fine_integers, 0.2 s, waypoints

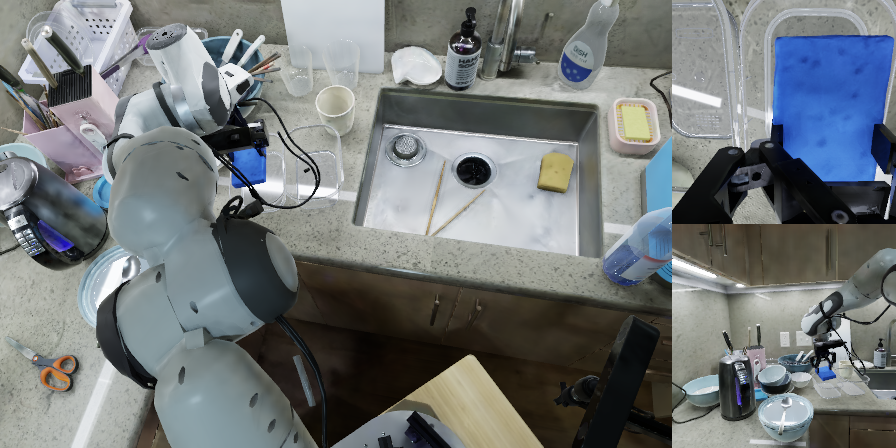R 707 -185 103, -7 -9 -99, 47 87 -11, 64. Camera 50 -117 964, 42 -15 -89, -53 -84 -11
70662,-18490,10299,-7628,-29937,1639,6372

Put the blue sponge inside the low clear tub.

71212,-18610,10417,-7698,-29982,1819,2322
